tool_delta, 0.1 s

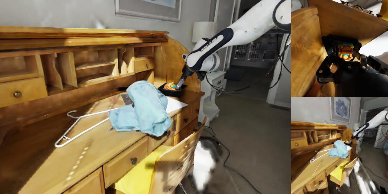R 219 312 1074, -31 84 44, -43 29 -86, 66. Camera 390, 0 34 94, 100 1 0

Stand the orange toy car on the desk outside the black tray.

R500500500500500501496
